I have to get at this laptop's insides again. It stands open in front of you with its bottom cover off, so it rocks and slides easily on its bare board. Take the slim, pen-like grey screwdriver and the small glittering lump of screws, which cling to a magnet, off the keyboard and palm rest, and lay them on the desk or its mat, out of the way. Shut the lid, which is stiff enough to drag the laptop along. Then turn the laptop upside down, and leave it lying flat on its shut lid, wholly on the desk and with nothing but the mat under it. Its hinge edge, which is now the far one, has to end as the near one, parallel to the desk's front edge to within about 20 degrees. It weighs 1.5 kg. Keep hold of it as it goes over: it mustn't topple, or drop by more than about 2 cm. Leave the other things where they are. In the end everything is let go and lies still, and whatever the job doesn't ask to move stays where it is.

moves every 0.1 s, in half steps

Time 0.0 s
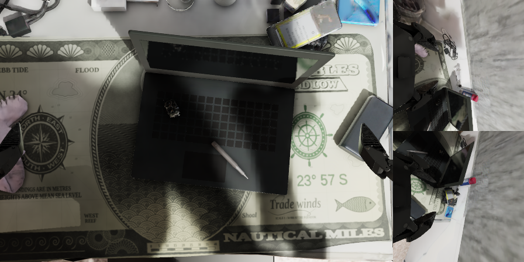C586 R581656270476558578595499530093e572648151 L417656271523556580596500473093e426649151

R476514487496496497487 L524512501498506502500
R452526476495490497488 L549524500495512503500
R437532468493486496490 L562530499493514505500
R460522477494492499495 L539520498495510503500
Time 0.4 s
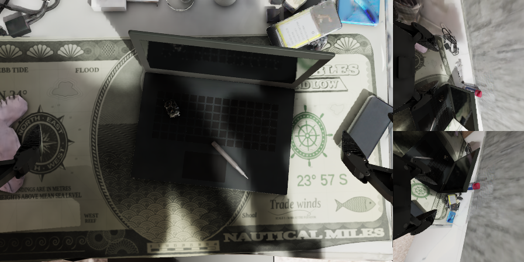C586 R573660266473561575594498535081e572647147 L425660271526559577594501467093e425648151

R458522477494492499487e516484471 L543518499495510503492
R449528473493490494488e522480466 L551524501493512505492
R438534464491486496490 L563528501493516505494e472494508
R458520477494490499500 L540518502495510503500
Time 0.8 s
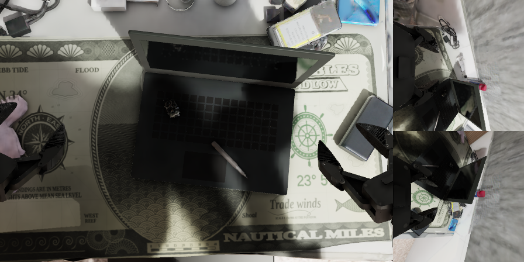C586 R563666261469565569591499542069e574643141 L435665271531563572591502459085e421648152

R460520477495492497487 L541520498496510501495
R450526473495490495487 L551524501495512503500
R436534466492486498490 L561530501493514505500
R460522477494492499500e521488488 L541518500495510503500
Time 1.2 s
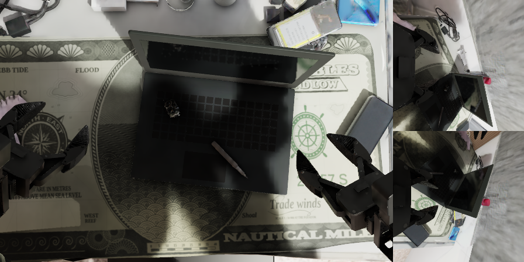C586 R554671256466569564588498548057e576641137 L445669271535566567588502452081e419648155

R460522477495492497487e526488495 L541518500495510503500
R449528471493488494487 L549526500493512505500
R436534464491486496490 L561528501493514505500
R459520479494490499500 L539518500497508504500
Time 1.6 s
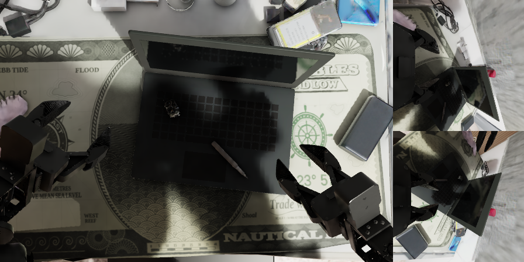C586 R544676251464572559584498554045e581639137 L454674271538569561584503445081e417648160

R459524479494490499494 L539520500495510503492
R454536474491486496495 L549528500493514505492
R443542470489484496500 L559532502493516505494
R464526484495490497500 L537522500495510503500
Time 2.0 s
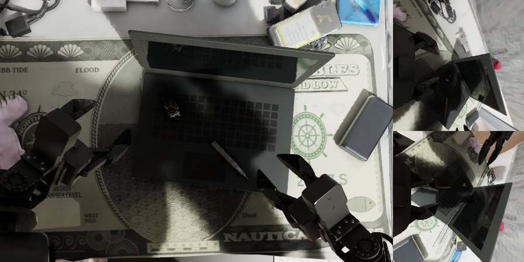C586 R537682246462576552580499560041e583639140 L463678271541573555579502439074e416649166

R461526482495488497495 L535524499495512503500
R456536476493486494495 L545532501492516507500
R450538475491484496500 L549534500491518506500
R465528482493488496500 L537524500495514505500
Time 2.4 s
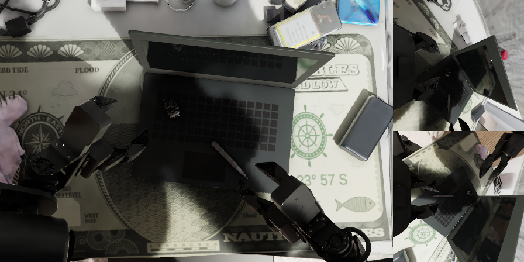C586 R527690241459580543573501568037e585641144 L472685271544577547572502430074e415649174

R485510495498494498500e489508506 L529522500495510503492e508502522
R496502499e483506494 L529522500495510503492e510504522
R495502497 L529520500495510503494
R496502497 L522516501495508503500
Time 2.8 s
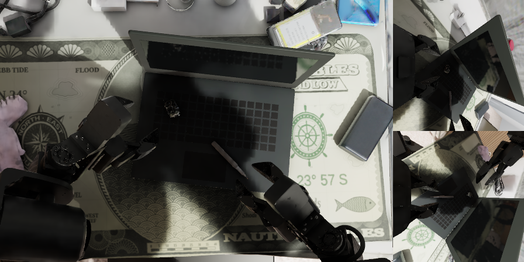C586 R527690241459581542572500569037e584642145 L476688271545579542567501426067e416649178

L516512499498506502500
L513510499498506502500
L511510498
Re483504492 L510508500498504502500
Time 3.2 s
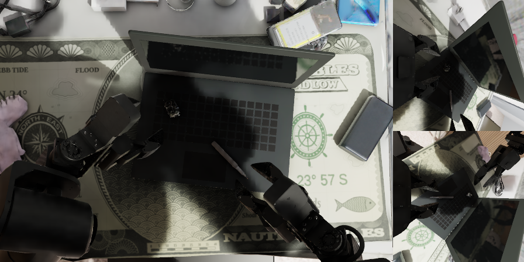C586 R526690241459581542572500569037e584642145 L479691271545580539565501424067e416649181

Re481504492 L510508500
R496502497 L510506500498504502500e512504502
L511508498
L511504498
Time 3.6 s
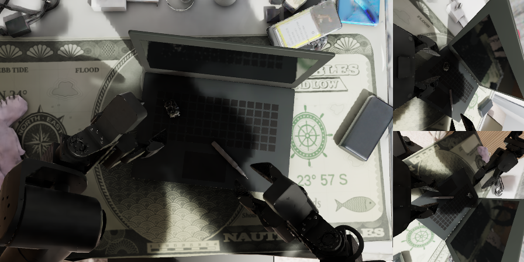C586 R526690241459581542572500569037e582642144 L481692271545581537563500422067e418649182

L504502499
hold
hold
hold
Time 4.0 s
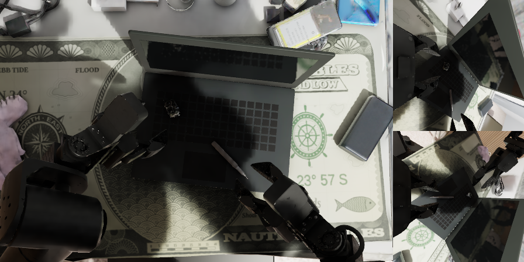C586 R526690241459581542572500569037e582642144 L481692271545581537563500422067e418649182

hold
hold
R490524510 L514524509
R481550523 L528548520
R481548521 L528550514
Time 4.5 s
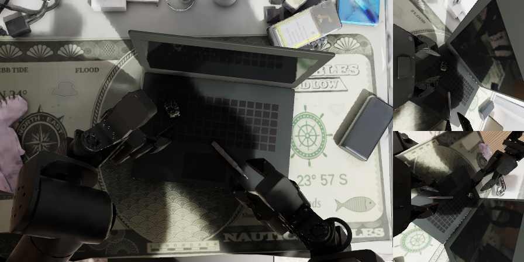C586 R524697244459581542572500570037e579643144 L484698274545581537563501422067e422650182

R483540521 L526544514
R481540525 L527546516
R485536521 L524540513
R488526516 L516530510
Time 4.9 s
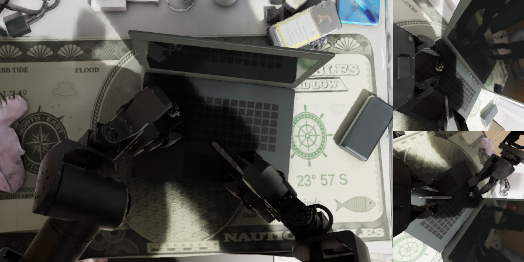C586 R520704247459581542572500570037e575646147 L489706277545581537563500422067e427652182

R494510509500500500463 L507514506500500500460
R497500505500500500463 L502504498500500500460
R503500505500502498473 L500500498500500500460
R504500503500502498491 L500500498500500500460
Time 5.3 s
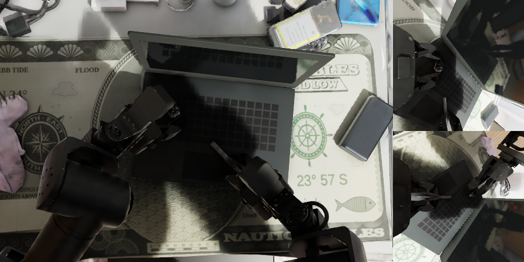C586 R519705248459581542572501570010e574646147 L490707277545581537563500422044e428652183

R504500503500500500490 L500500498500500500460
R504500503500500500490 L500500498500500500460
R508474500 L495474497
R515448497 L489448494
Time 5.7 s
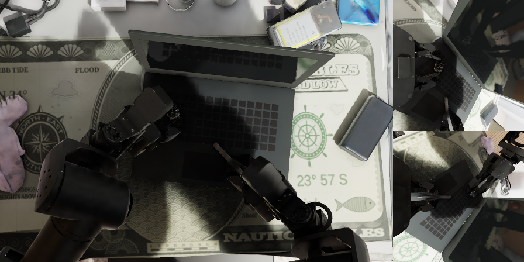C586 R521702247460582541572501569010e575646148 L489704276545581536563500422044e427651183

R511432498 L486432499
R511432498 L486432499
R504456501 L492460500
R497482504 L497486504
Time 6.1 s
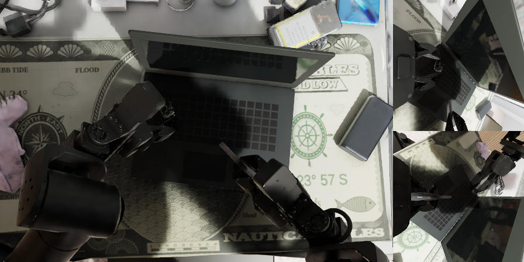C586 R523692247459581542572500569010e579646151 L487694276545581537563500422044e423650186

R496498497
hold
hold
R529500496500502500490 L474502509498506500490
R559502492 L449502520498510500490
